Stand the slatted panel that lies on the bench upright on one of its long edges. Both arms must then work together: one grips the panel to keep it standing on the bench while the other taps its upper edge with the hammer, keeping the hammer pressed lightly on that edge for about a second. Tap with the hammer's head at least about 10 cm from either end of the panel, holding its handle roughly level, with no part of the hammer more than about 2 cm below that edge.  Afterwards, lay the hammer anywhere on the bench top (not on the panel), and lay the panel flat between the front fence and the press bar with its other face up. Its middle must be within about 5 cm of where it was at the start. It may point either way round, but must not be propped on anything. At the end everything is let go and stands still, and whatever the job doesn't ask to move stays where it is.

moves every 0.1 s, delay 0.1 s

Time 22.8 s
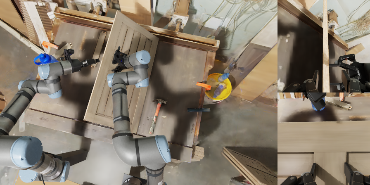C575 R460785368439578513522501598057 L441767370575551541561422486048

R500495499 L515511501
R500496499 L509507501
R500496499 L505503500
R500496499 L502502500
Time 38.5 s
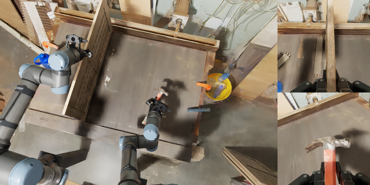C575 R532791322520563575581532451025 L427742376511582556598500481017

R460412581526526545490 L501502500
R456414581525521547490 L501502500
R449418580522512548490 L501502500
R443421579521505549490 L501502499
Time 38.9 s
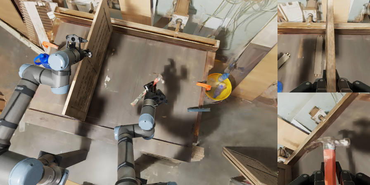C575 R523770342515553584550569448025 L427742376511582556598500481017

R436422576518496547490 L501502499
R431423573516490546490 L501502499
R427423568515481542490 L501502499
R423424563513475539490 L501502500
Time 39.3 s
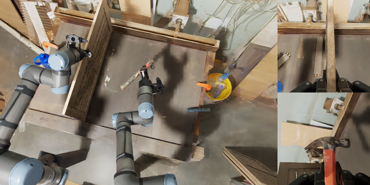C575 R507752360493541591520590461025 L427742376511582556598500481017

R417425556513466533490 L501502500
R413425550514459528490 L501502499
R411428539515452522490 L501502499
R411430529516447518490 L501502499
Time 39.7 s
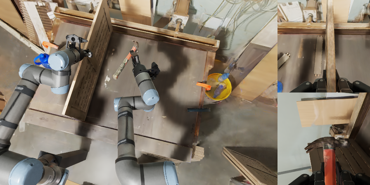C575 R486734374458524587504597475025 L427742376511582556598500481017

R415437516517443513490 L501502499
R420442505518441510490 L501502500
R423454498516444507490 L501502500
R426462495515447504490 L501502499
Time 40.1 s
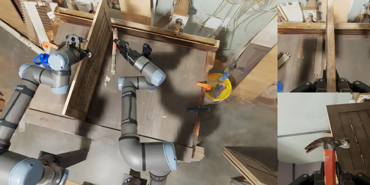C575 R465718379420506560501599490025 L427742376511582556598500481017

R429477501511461502490 L501502499
R430488509508473501490 L501502499
R438500513505484501490 L501502499
R446507516502492500490 L501502500
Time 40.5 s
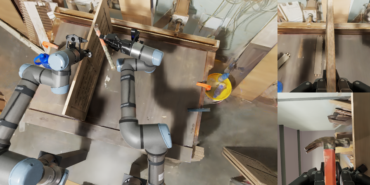C575 R448712381405501532500600499025 L427742376511582556598500481017

R462512513501496500490 L501502499
R476514509 L501502499
R486512505 L501502499
R493508503 L501502499
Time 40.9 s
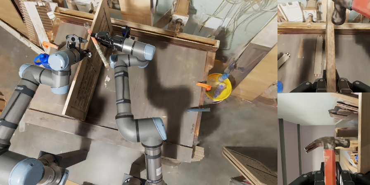C575 R440715383404500529500600500025 L427742376511582556598500481017

R496505501 L501502499
R497503500 L501502499
R498502500 L501502500
R498501500 L501502500
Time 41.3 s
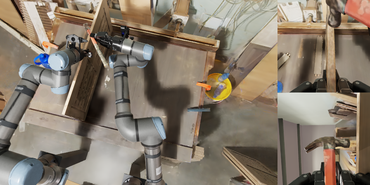C575 R439716384404500529500600500025 L427742376511582556598500481017

L501502499
L501502499
L501502499
L501502499
L501502499
L501502499
L501502499
R501501500 L501502499
R501503500 L501502499
R501506500 L501502499
R501509500 L501502499
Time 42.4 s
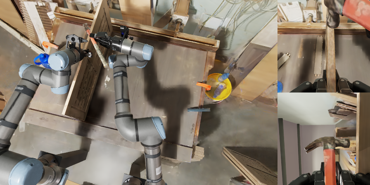C575 R439717384404500529500600500025 L427742376511582556598500481017

R501512501 L501502499
R501514501 L501502499
R501514501 L501502499
R501513500 L501502499
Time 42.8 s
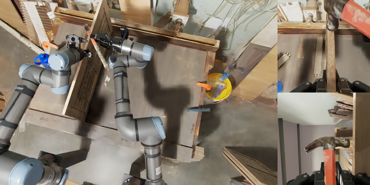C575 R439720384404500529500600500025 L427742376511582556598500481017

R501510500 L501502499
R501507500 L501502499
R501505500 L501502499
R501503500 L501502499
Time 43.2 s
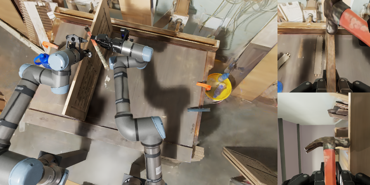C575 R439722384404500529500600500025 L427742376511582556598500481017

R501502500 L501502499
L501502499
L501502499
L501502499
L501502499
L501502499
L501502499
L501502499
L501502499
L501502499
L501502499
L501502499
L501502499
L501502499
L501502499
L501502499
L501502499
R500495500 L501502499
R500490500 L501502499
R506479497 L501502499
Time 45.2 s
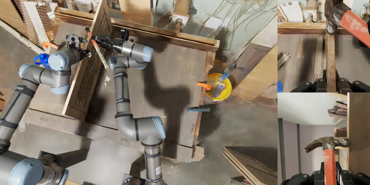C575 R439722384404500529500600500025 L427742376511582556598500481017

R512468494 L501502499
R533467484500501501490 L501502499
R553468474500503501490 L501502499
R572486483496517500490 L501502499
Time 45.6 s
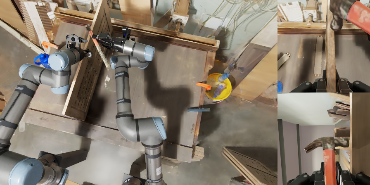C575 R444717383405501530500600499025 L427742376511582556598500481017

R586505496492531499490 L501502499
R596522507488543497490 L501502499
R602534512486551496490 L501502499
R607544509485553494490 L501502499
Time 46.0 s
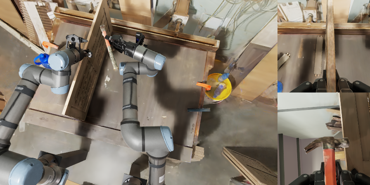C575 R464720383416505553500600490025 L427742376511582556598500481017

R609549504484553492490 L501502499
R610553496485549489490 L501502499
R609556489486546487490 L501502499
R607558482488541481490 L501502499
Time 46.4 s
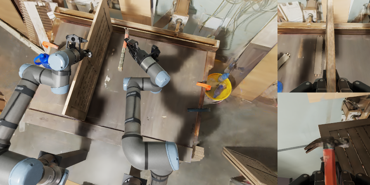C575 R490734385447520582500597476025 L427742376511582556598500481017

R605560476490537476490 L501502499
R601562470490531470490 L501502499
R598564465490526465490 L501502499
R594566460489518459490 L501502499
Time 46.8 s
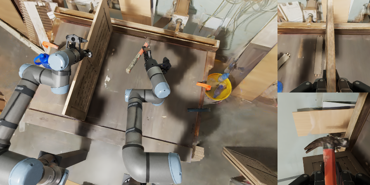C575 R515750380479536591511593466025 L427742376511582556598500481017

R591567456487512455490 L501502499
R585570452485504452490 L501502499
R581572449483497449490 L501502499
R573575447481488449490 L501502499
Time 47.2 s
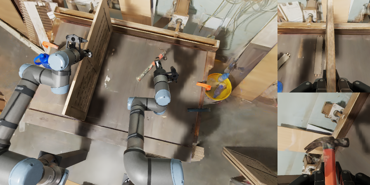C575 R537769370503550587541579453025 L427742376511582556598500481017

R567576446479480449490 L501502499
R560576446478474450490 L501502499
R556578447477469452490 L501502499
R550577448477467455490 L501502499
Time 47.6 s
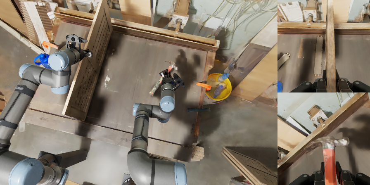C575 R553788357513561578576544452025 L427742376511582556598500481017

R546575450478465457490 L501502499
R536575459482471466490 L501502499
R527576469487477475490 L501502499
R517571481492485484490 L501502499
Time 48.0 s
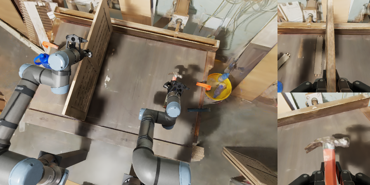C575 R564807345515569570595509471025 L427742376511582556598500481017

R509567489496491491490 L501502499
R505557495498496495490 L501502499
R502548498500498498490 L501502499
R501535500 L501502499
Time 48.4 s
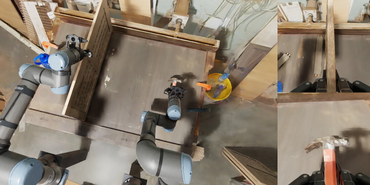C575 R566823343515571568597500477025 L427742376511582556598500481017

R500525501 L501502499
R500516502 L501502499
R500510502 L501502499
R500505502 L501502499
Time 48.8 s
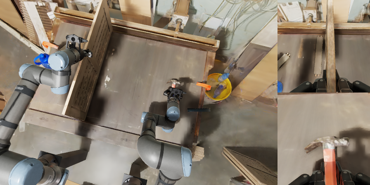C575 R566830342516571568597500478025 L427742376511582556598500481017

R500502502 L501502499
L501502499
L501502499
L501502499
